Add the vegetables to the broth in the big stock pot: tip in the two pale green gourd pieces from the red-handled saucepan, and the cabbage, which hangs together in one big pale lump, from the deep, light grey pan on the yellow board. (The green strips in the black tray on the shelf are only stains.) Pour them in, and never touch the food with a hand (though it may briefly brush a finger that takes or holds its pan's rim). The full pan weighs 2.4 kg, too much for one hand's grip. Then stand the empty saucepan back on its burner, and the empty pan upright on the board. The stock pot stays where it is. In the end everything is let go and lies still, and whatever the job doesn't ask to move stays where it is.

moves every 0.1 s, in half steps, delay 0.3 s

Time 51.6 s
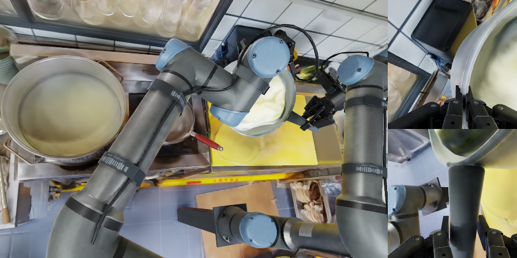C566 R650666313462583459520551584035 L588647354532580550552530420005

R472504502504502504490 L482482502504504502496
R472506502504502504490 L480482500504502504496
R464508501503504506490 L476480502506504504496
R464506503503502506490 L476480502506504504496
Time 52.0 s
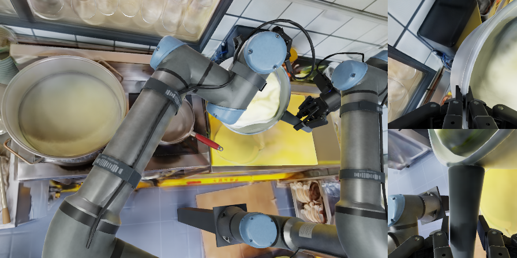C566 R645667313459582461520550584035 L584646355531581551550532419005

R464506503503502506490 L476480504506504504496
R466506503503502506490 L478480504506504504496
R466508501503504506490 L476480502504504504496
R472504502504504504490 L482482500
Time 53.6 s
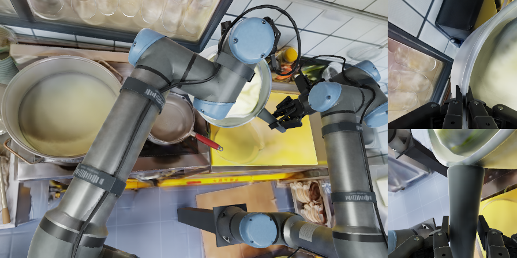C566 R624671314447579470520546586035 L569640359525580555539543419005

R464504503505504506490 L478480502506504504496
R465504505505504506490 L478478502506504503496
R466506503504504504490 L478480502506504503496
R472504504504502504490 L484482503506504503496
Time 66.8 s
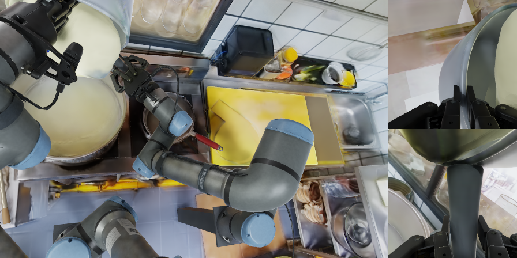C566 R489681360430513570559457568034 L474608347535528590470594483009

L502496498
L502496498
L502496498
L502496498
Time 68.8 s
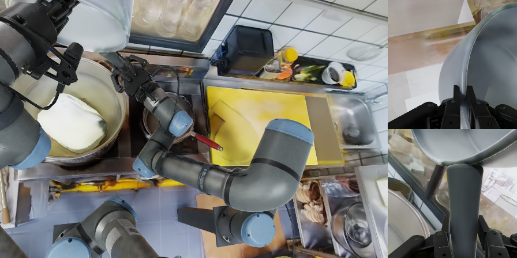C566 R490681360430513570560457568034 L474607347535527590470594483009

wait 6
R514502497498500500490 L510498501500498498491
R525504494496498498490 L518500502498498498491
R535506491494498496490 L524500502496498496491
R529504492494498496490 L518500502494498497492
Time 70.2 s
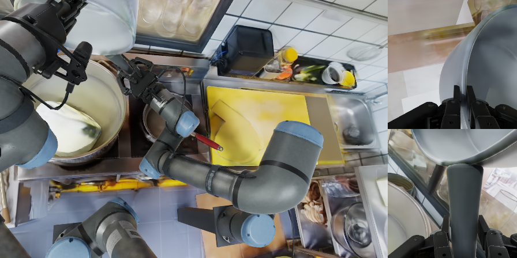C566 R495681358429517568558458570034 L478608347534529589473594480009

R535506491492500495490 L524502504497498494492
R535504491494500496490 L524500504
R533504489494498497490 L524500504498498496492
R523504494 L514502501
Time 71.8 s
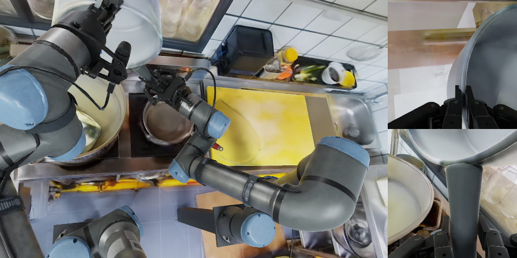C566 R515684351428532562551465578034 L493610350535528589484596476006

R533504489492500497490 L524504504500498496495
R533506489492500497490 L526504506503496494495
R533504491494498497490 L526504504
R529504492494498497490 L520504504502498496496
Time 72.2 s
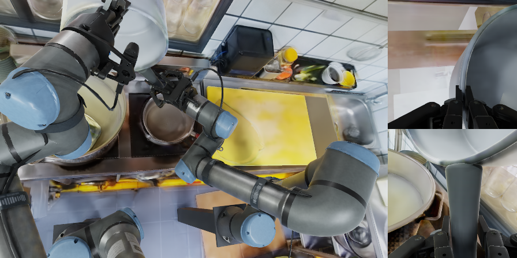C566 R521684349428536559550468581034 L497611351535527590488596476004

R527502492494498497490 L518504504500500496496
R527504490494500497490 L520504506
R533504489492500497490 L526506506498498496496
R533504487492498497490 L526504506
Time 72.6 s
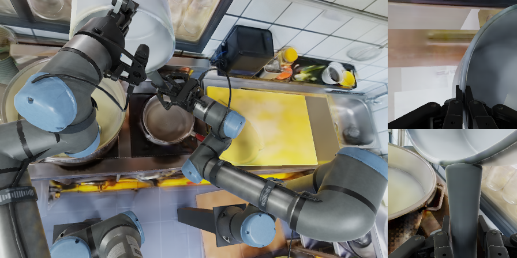C566 R526685348428540557548470582034 L501612352535525590490597477004

R533502487492498497490 L526504504500498496496
R533502489494498499490 L526504506500498496496
R533502489492498497490 L524504506501498494496
R525502490494498499490 L518504506
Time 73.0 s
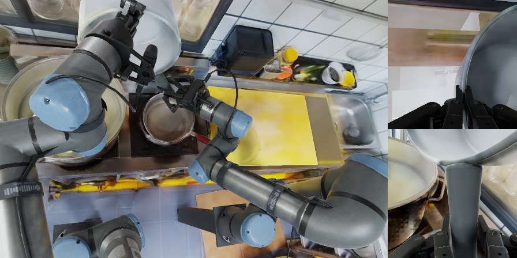C566 R531685345428543554547474584034 L506613353535525590493597476004

R525500490494500497490 L518502504500498498496
R525502488494500499490 L522504504498498498495
R531502487492498497490 L526506504496498498495
R531502487492498499490 L526506506496498498495
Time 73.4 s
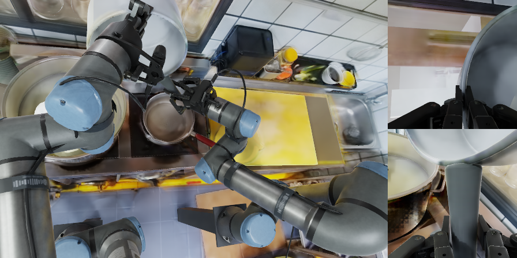C566 R536686344428546552546476585034 L509614354535524591495597476005

R531502487492498497490 L526506506496498498495
R531502487492498497490 L526506506496498496495
R531500487492498499490 L524504506496498496495
R525500490 L520502504
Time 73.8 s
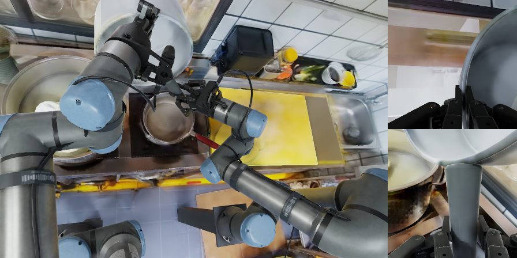C566 R542687342428550549545480587034 L514616355534526590497596473005

R525500488494500499490 L520504504496498500495
R525502488494498497490 L520506504494498499495
R531502487492498497490 L526508506492498499495
R531502487492498497490 L524508506492498497495
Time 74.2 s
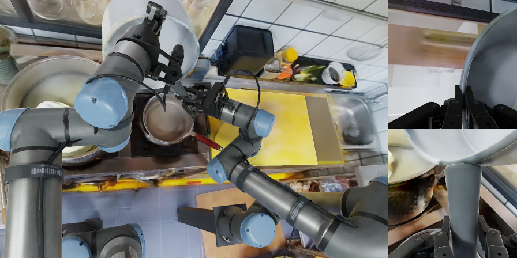C566 R547687340428552546545483588034 L518617356533528590499596471006

R531500487492498499490 L526506506492500497495
R531500487492498499490 L524506504492500497495
R531502487492498499490 L526506504492500497495
R525502488494500497490 L520506504494498497495
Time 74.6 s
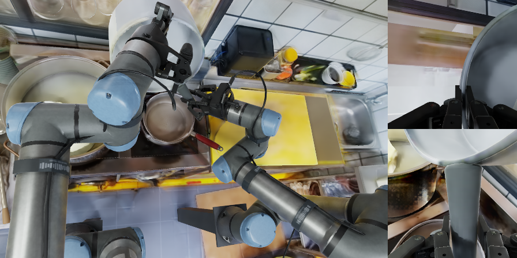C566 R552687338429556543543487589034 L522618357533532589501594466006

R525502488494500497490 L520506504494498497495
R525502488494500497490 L520508504494498499495
R531502487492498499490 L526510506492498499495
R531502487492498499490 L526510506492498499495
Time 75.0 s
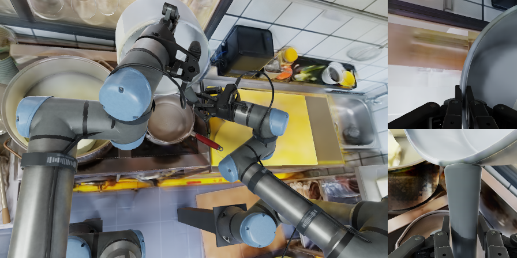C566 R557687336429558540543490590034 L526620357533535588502592462006

R531500487492498499490 L526510506492498497495
R531500487492498497490 L524508504492498497495
R531500487492498497490 L524508504492498497495
R523500490 L518506504494500499495
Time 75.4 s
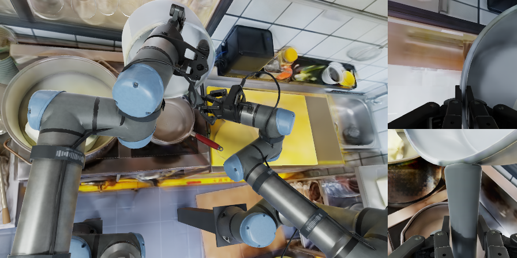C566 R563688333430561536542495591034 L531622358532539586503590457006

R523500490494500499490 L518506504494500499495
R525500488494498499490 L520508504494498497495
R531500487492498497490 L526510504492498497495
R531500487492498497490 L524510504492498497495
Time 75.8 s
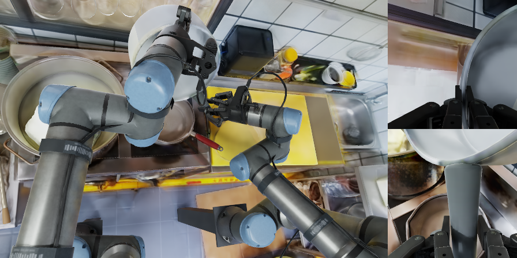C566 R567688331430563533541498591034 L534624359533543584504588453006

R529500486492498497490 L524510504492498497495
R531500487492498499490 L524510504492498497495
R531500489492498497490 L524510504492498497495
R523498490494500499490 L518506504494498499495
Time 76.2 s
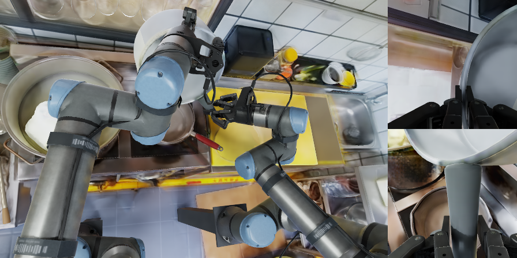C566 R573689329431566529540502591034 L539626359532547582506586449006

R523500490494500497490 L518508502494498497495
R525500490494500499490 L518510502494498497495
R533502489492498497490 L522514502492498497495
R531500489492498497490 L524512504492498497495
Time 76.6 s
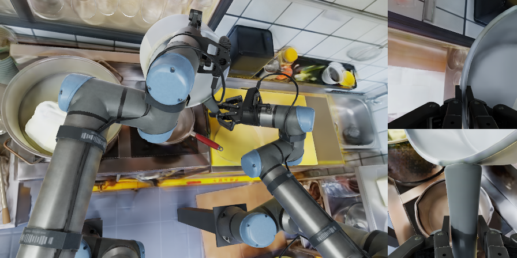C566 R578689327431568526540506591034 L543628360532550581508583445006

R531498489492498497490 L524512504492498497495
R529498486492498497490 L522512504492498497495
R529498486492498497490 L522512502492498497495
R523500490 L516508501494498497495
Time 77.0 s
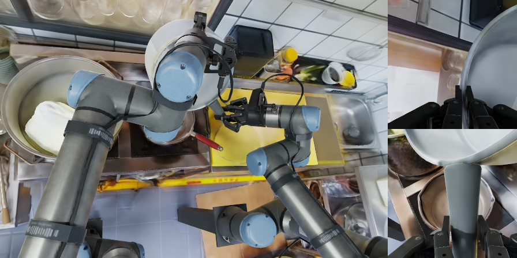C566 R583689325433571522539509591034 L547630360532553578510580441005

R525500492494498497490 L518510502494498497495
R525498490494498499490 L518510502494498497495
R531498489492498497490 L522514502492498497495
R531498489492498497490 L522514502492498497495
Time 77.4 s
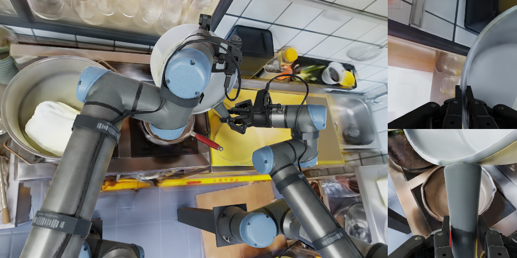C566 R588689323434573518539513591034 L550633360533556576512577438005

R531498489492498497490 L522514502492498497495
R531498489492498497490 L522514502492498497495
R529500488494498497490 L522514502492498497495
R523498492 L518510502
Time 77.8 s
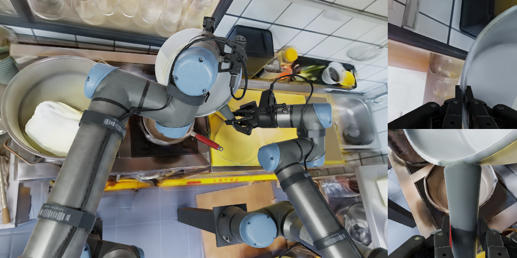C566 R594689321435575513538517591034 L555636361533559573514574434005

R525498492496500498490 L518512502494498497495
R525496490494500497490 L516512501494498497495
R531496489492498497490 L520516502492498495495
R531498489492498495490 L520516500494498496495
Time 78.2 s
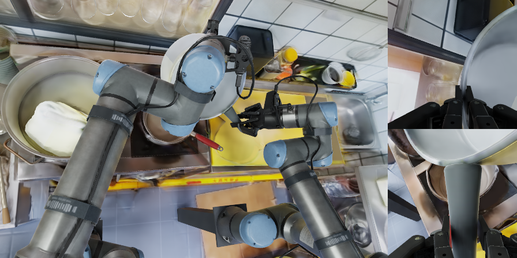C566 R599690319436576510537519591034 L559638361533562571516571431005

R531498491492498495490 L522516500494498496495
R531500491492498495490 L522516500492498497495
R531498491492498497490 L522516500492498497495
R525498492 L516512501494498497495
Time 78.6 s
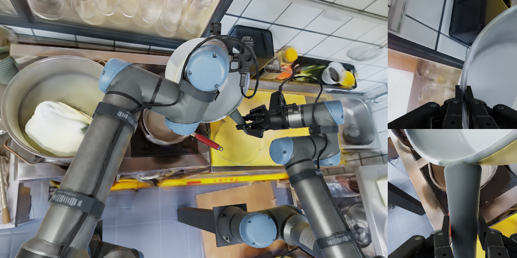C566 R604689317438579505537523590034 L562641361534564569518567428005

R525498492496498498490 L516512501494498496495
R527498494494498496490 L518514500494498496495
R531498491492498495490 L522516500492498495495
R531498491492500495490 L522518498494498496495
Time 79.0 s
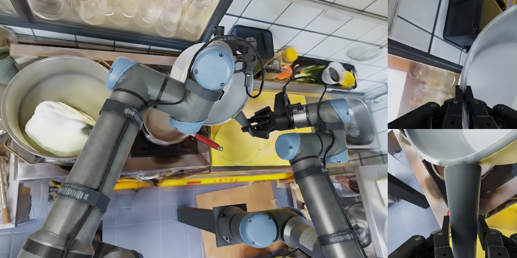C566 R609689316440580502537526589034 L566644360535566566520564426005

R531498491494500496490 L522518498492498495495
R533498493494498496490 L520518498492498495495
R533498493492498495490 L522518500492498495495
R525498494494498497490 L518514500494498497495
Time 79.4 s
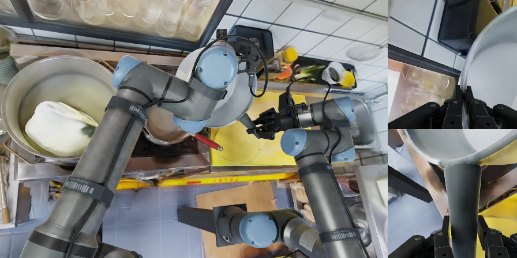C566 R615689314442582498537529588034 L570646360537568564523560423005

R525498492494498496490 L518514500494498497495
R527498492496498496490 L518514498494498496495
R533496493494498496490 L522518498495498494495
R531498493494498496490 L522518498494498496495
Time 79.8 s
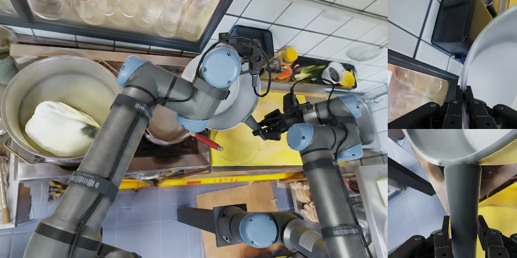C566 R620689312444583494537532588034 L573649360537570561525556421005

R531498493492498495490 L522520498494498496495
R531498493492498495490 L522520496492498495495
R533496493494498496490 L520520496492498495495
R525498494496500496490 L518516498494498496495
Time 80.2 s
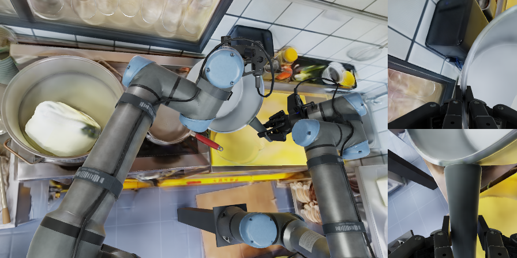C566 R626688311447584490537534587034 L578652359539570559528552419005

R525498494496498496490 L518516498494498496495
R526498496494498496490 L518518498494498496495
R533498495492498495490 L525520494494498496495
R533498495494498496490 L524520496494498496495
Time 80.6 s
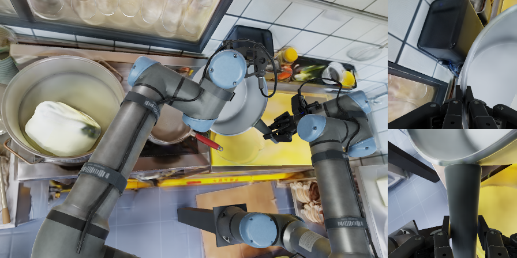C566 R631688309450585487537535586034 L581655359541571557530548418005

R533498493494498496490 L525520494494496496495
R533498495494498496490 L524520496492498495495
R533498495494498496490 L524520496492496495495
R524498496494498496490 L518516498494498496495
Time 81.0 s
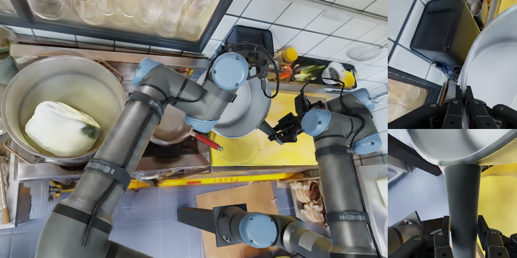C566 R637688308453586482537538585034 L585659358542572555533544416005

R524500496494498496490 L519518494494498496495
R526500496494498496490 L518518496494498496495
R533502495494496497490 L525524492494496496495
R533500495494496497490 L525522492494496497495
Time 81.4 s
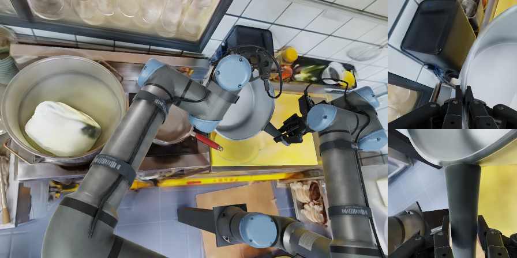C566 R641688307455587479537540584034 L588661357543573553535540416005

R533502495494496497490 L525522494494496497495
R532500497494498496490 L525524494492498497495
R532502497494496496490 L525524494492498495495
R524500498496498496490 L518518496494498497495
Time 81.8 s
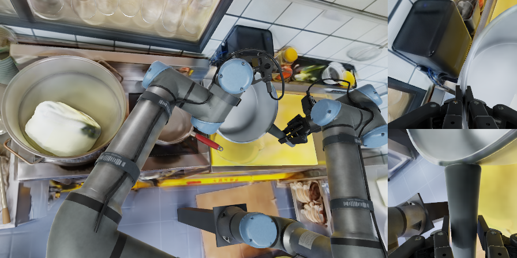C566 R648688306458587474536543583034 L593665356544574551538536415005

R524502496494498497490 L521518494494496497495
R526502498494498497490 L521518494494496497495
R532504497492496497490 L525522492494496497495
R532504499494496497490 L525522492494496497495
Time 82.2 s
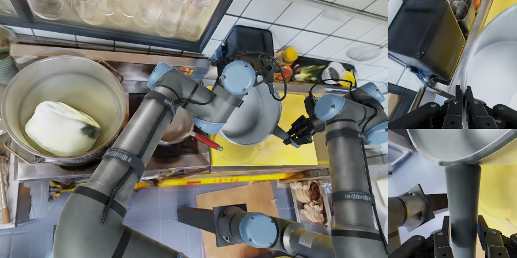C566 R652688305461587471536544582034 L596668355545575549540532414005

R532504497494496499490 L527522492494496497495
R532504499494496499490 L525522492492496497495
R532506497494496497490 L527522492492496497495
R524504498494496497490 L521518494494496497495
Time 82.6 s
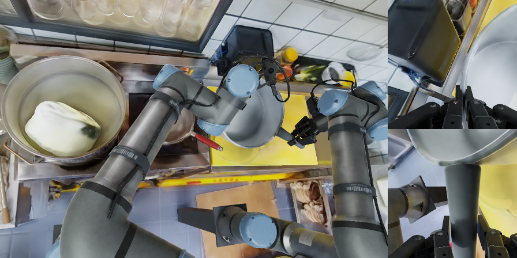C566 R659689304463586466535547581034 L601673353545576547543528414005

R524506498494496497490 L521518492494496499495
R524506500494496499490 L519518492494496499495
R530510499494496499490 L525524490494496499495
R530508499494496499490 L525524490494496499495
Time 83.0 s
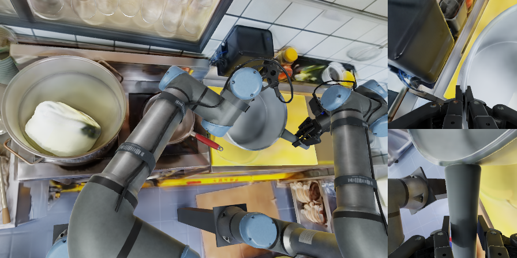C566 R664690304465585461533550580034 L605676352545577545546524414005

R530508499494496499490 L525524490494496499496
R530508499494496499490 L525524490492496499495
R530510499494496501490 L525526490492496499495
R524508500494496499490 L519520492494496501495
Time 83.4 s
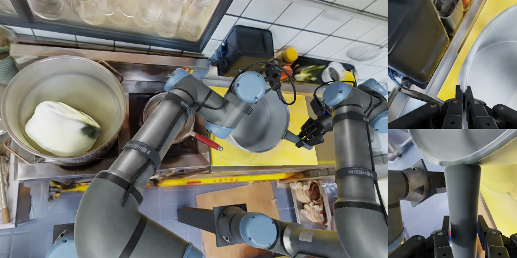C566 R669691303467584457532553579034 L609679351544579543548520415005

R522508500494496501490 L519520492494496501496
R522510500494496499490 L519522492494496501496
R528514500494496501490 L523526490492496501495
R528514500494496501490 L523526488492496501495
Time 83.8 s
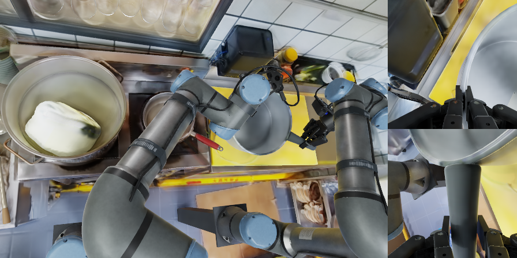C566 R674693303468582454530556578034 L612683349543580541550517415005

R528514500494496501490 L523526488492496501495
R528514500494496501490 L523526488492494501496
R528514500492494501490 L523526488492494501496
R522510500494496501490 L519520492494496499496
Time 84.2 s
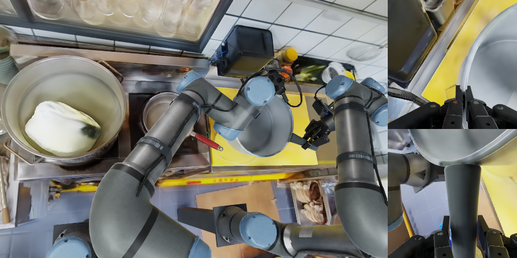C566 R679695303468580449528559576034 L616686348542582539552514416005

R520512500494496501490 L517520491496498502496
R520514500496496502490 L519522490494496501496
R526518500494496501490 L521526488494496503496
R526518500494496501490 L521528488492494501496
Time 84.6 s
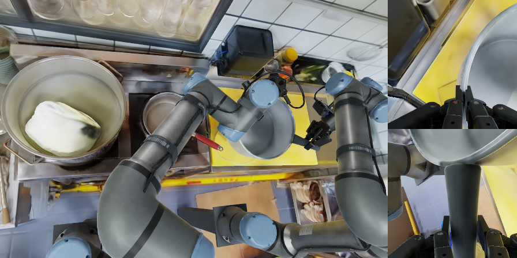C566 R684698303470578445525562574034 L620691346541584537554510417005

R526518500492496501490 L521528488494496501496
R526518500492494501490 L523528488492494501496
R526518500492496503490 L523526488494496503496
R520514500496496502490 L517520491494496501496
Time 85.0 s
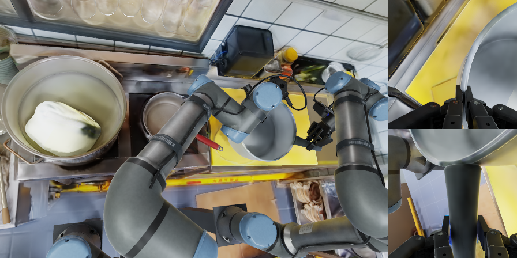C566 R689701303471575441522565572034 L624695344538586534557507418005

R518516500496498504490 L515522489494498501496
R518518500496496502490 L515524489494496501496
R522524500492496503490 L519530488492496503496
R522522500492494501490 L519528490494494503496
